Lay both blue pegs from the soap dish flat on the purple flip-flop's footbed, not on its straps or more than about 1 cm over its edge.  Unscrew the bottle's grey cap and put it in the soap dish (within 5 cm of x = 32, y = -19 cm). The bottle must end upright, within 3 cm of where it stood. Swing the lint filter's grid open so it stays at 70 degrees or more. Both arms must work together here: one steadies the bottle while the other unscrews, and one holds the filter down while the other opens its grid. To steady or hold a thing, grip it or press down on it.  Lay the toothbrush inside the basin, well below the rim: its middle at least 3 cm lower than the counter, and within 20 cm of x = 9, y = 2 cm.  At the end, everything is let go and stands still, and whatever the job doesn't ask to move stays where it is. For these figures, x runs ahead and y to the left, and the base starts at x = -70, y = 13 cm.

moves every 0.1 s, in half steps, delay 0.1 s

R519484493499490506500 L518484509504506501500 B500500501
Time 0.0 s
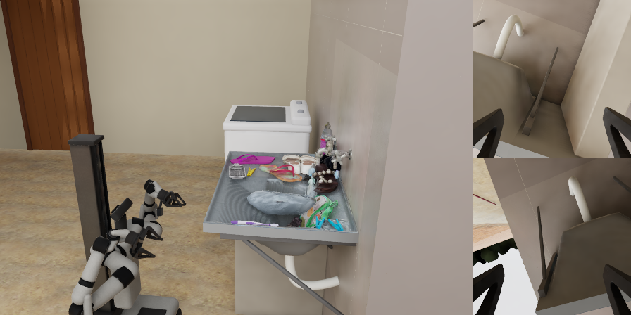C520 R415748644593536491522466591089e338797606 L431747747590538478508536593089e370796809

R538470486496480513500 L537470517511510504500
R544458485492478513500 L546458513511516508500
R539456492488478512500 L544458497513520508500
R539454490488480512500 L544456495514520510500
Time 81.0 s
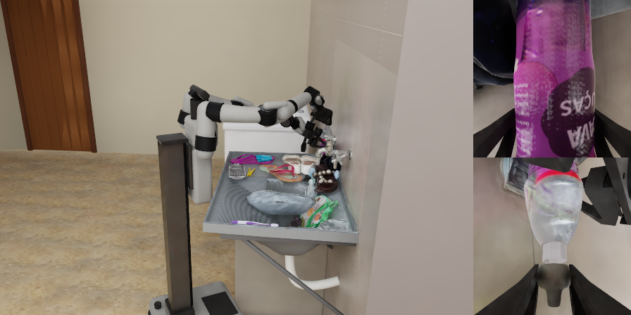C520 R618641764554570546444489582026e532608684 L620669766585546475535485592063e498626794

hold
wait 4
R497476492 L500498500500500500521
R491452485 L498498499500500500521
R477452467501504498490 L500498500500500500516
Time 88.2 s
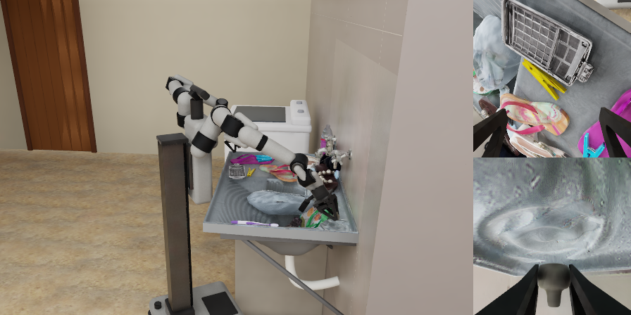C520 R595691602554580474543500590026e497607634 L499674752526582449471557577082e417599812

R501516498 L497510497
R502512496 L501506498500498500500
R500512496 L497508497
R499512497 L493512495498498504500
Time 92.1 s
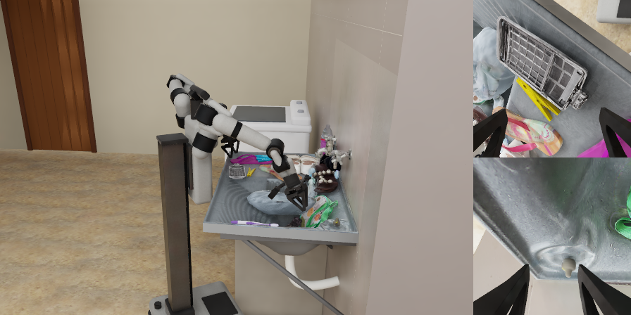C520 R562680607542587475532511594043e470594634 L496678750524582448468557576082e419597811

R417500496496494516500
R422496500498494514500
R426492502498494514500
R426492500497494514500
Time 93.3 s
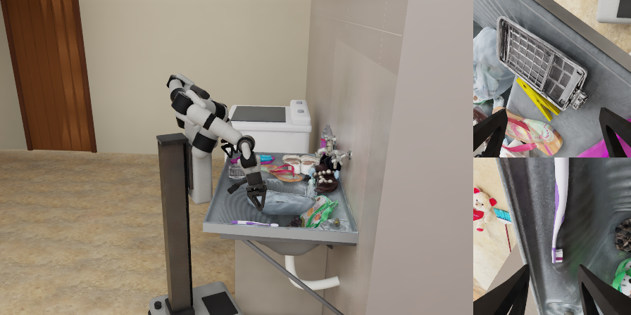C520 R522682607522594473516523596043e449587644 L496678750524582448468557576082e419597811

R475502503
R481502503
R486500503500498500500
R488500504
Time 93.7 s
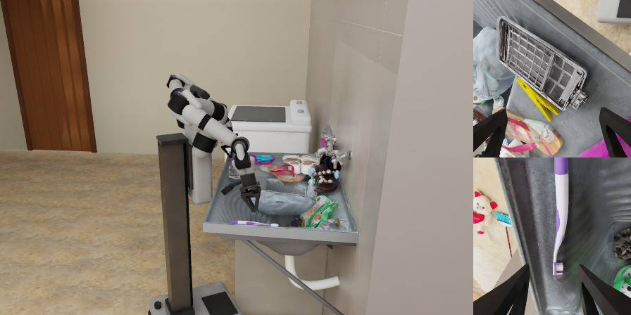C520 R516683607521594473516524596043e445587646 L496678750524582448468557576082e419597811

R488500504
R487502505
R488500504
R492500503
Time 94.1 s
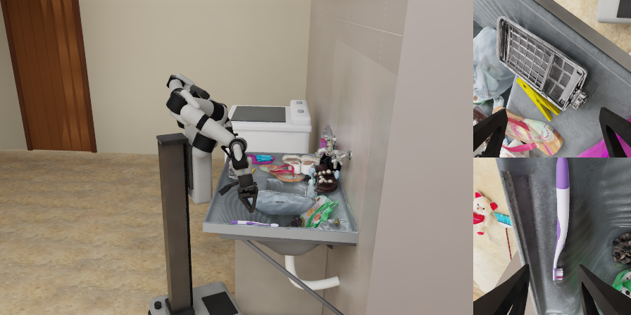C520 R514684607521594473515524596043e444587647 L496678750524582448468557576082e419597811

R497498503
hold
hold
hold
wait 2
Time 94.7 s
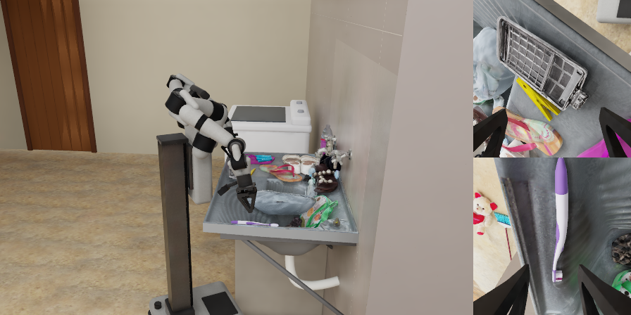C520 R513684607521594474516523596043e443587647 L496678750524582448468557576082e419597811

hold
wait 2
R502514496500502500492 L500500500500500500460
R505532493503504499492 L500500500500500500460
R505540493502504501495 L500500500500500500460
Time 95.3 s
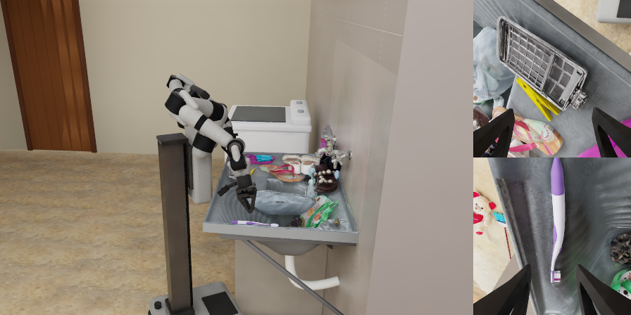C520 R513686608522594474516522596038e443588647 L496678750524582448468557576059e419597811

R506534496 L500498500500500500460
R504528500 L500498500500500500467
R502522496 L500498500500500500483e502488490
R502518496 Le504486491
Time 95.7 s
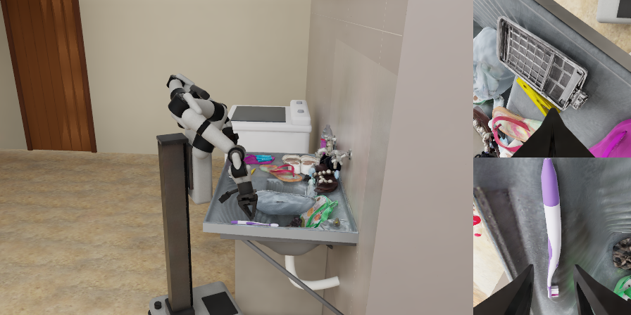C520 R514692607523594475517522596035e447589644 L497678750524582448469557576000e419597811

R501516498
R500516500
R499514497
R497514497
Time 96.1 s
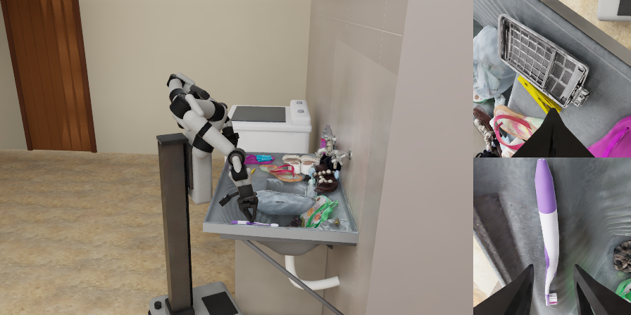C520 R515695607523594475517522596035e448590643 L497678750524582448469557576000e420596810

R497514497
R496510498
R499506497
hold
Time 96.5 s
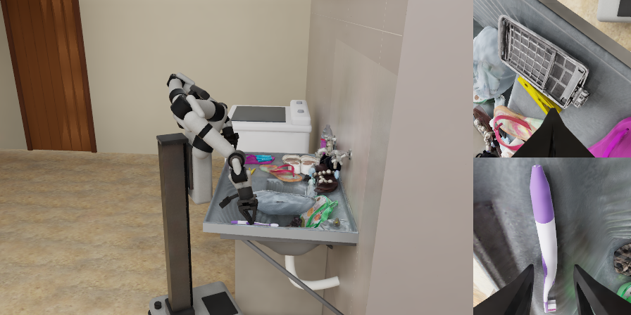C520 R515697607523594475517522596035e449590642 L497678750524582448469557576000e420596810

hold
hold
R496502498
hold
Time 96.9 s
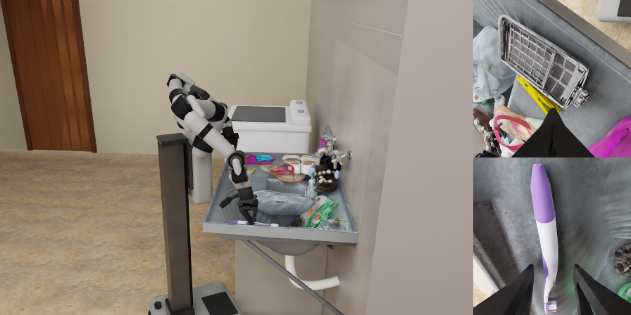C520 R515697607523594475517522596035e450590642 L497678750524582448469557576000e420596810

hold
hold
R500500500500500500465
R500498500500500500465
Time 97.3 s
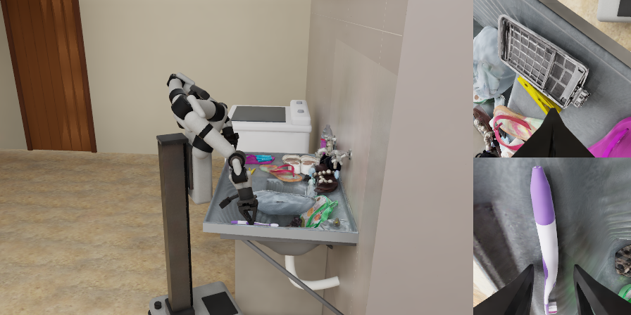C520 R515697607522594475517522596020e450590642 L497678750524582448469557576000e420596810

R500498500500500500480
R500498500500500500491
R500498500500500500491
R500498500501500498491
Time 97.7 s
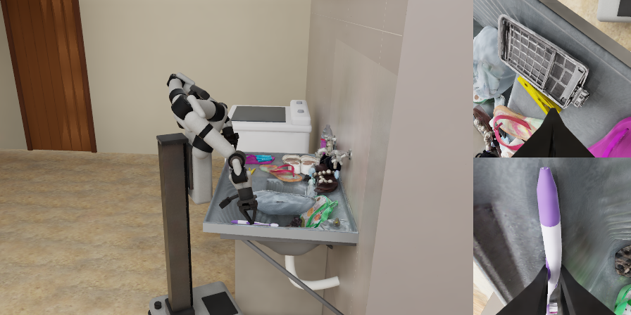C520 R515697607522594475517522596010e450590642 L497678750524582448469557576000e420596810

hold
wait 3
R500476500
R502454501
R517456522501502507491
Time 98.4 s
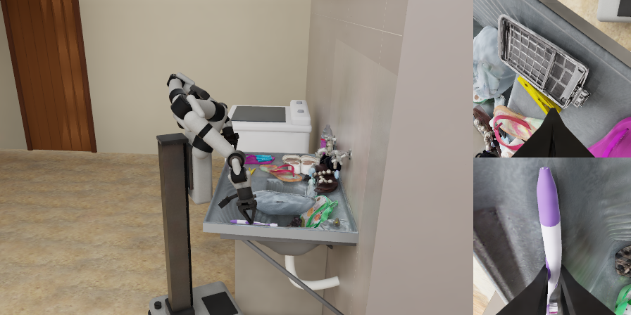C520 R514694606522594474518522596010e450590642 L497678750524582448469557576000e420596810

R531472550505502515491
R529488551505498513491
R528506548507498514491
R530514553508502518491
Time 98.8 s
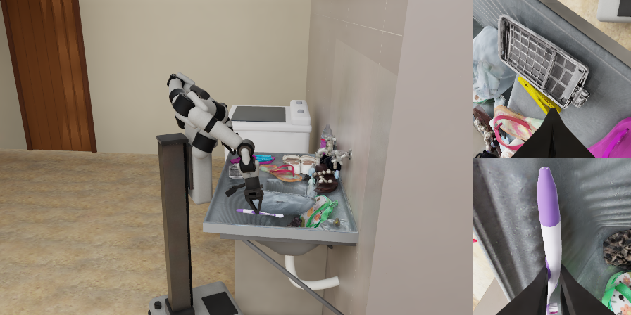C520 R519690615514596478518520596010e454588642 L497678750524582448469557576000e420596810

R541518564508498518491
R537526563507498520491
R530534560509500525491e590508485
R530534553510500523491e590512485
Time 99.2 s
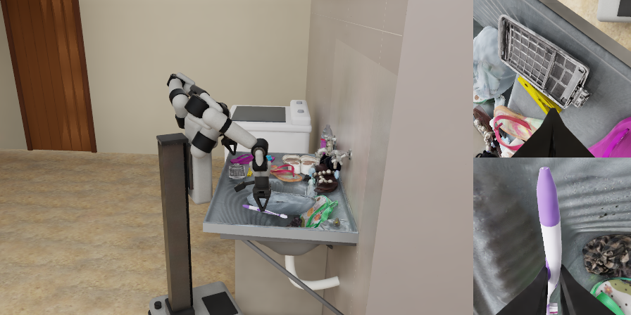C520 R528694627501599483516516597010e467590638 L497678750524582448469557576000e420596810

R517550542508500527491
R505564535511500531491
R502556527509500525491
R505554524510500523491
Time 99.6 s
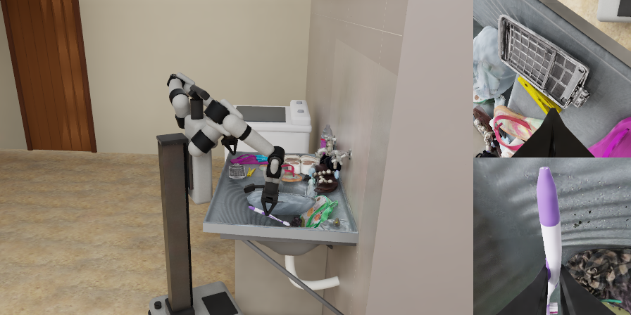C520 R531704634483598490514513598010e484596635 L497678750524582448469557576000e420596810

R502560520511502526491
R499558517508500523491
R494550519508498516491
R497540512506500511491
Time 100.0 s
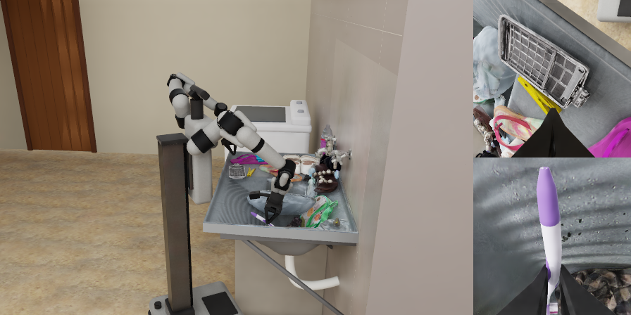C520 R531715637469595495514510599010e496606633 L497678750524582448469557576000e420596810

R500534506503500508491
R498528510504500506491
R499516508
R499512502
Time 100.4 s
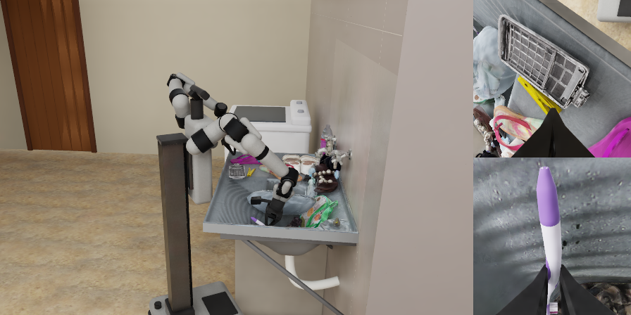C520 R531721637465594496514509599010e500611633 L497678750524582448469557576000e420596810

R501514503
R499516502
R499514502
R500512500
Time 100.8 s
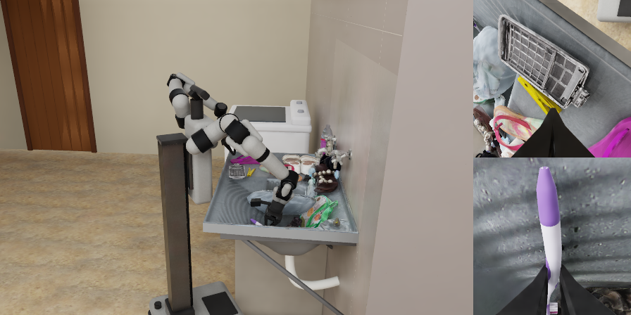C520 R530723638465594497514508599010e501612633 L497678750524582448469557576000e420596810

R502512501
R499512502
R499506502
hold
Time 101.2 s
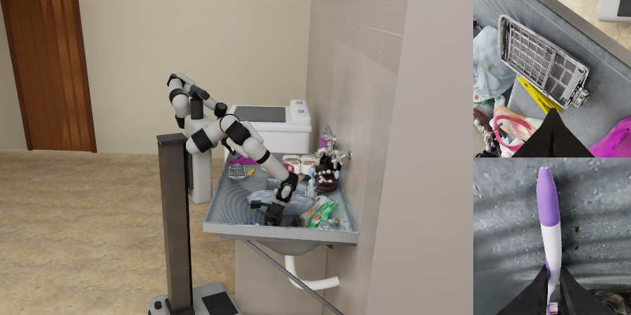C520 R531725638466594497514508599010e501613632 L497678750524582448469557576000e420596810

hold
hold
R502500501500498500540 L500500500
R502500501500498500540 L500502500
R499498502500500500540
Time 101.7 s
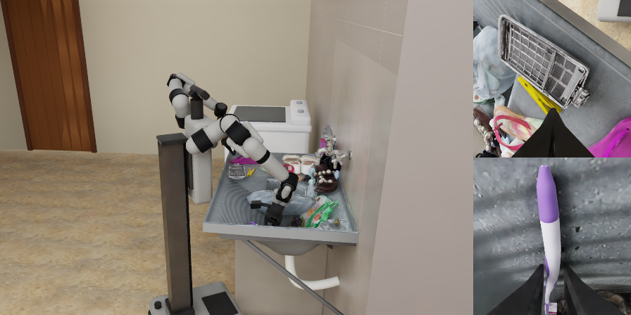C520 R531725638466594497514508599038e501614632 L497678750524582448469557576000e420596810

R498496499500500500540 L500502500
R503494499500500500538 L500504500
R503492499500500500523 L500504500
R507470499500500500508 L500504500
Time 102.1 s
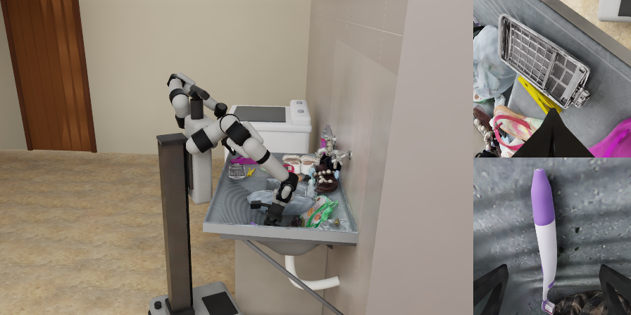C520 R531725638466594497514508599088e501613633 L497678750524582448468557576000e420596810

R512450498 L500504500
R513430499 L500504500
R511420505 L500504500
R504424506 L500504500
